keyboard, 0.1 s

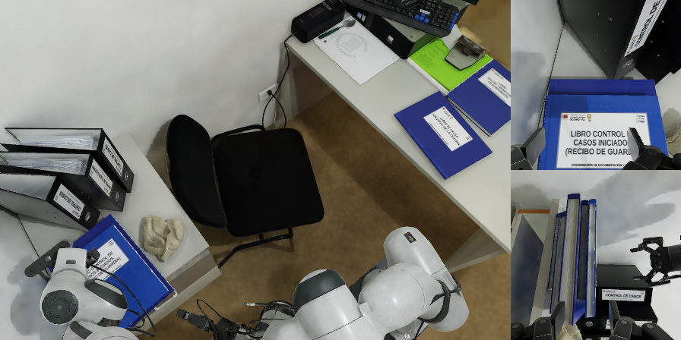R -221 1290 71, -93 0 38, 0 -100 0, 52. L -510 1165 192, -33 86 38, 74 -1 67, 89. Camera 1358, 0 92 39, 100 0 0

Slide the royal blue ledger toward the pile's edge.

R> x1 L> a4 f5 w4
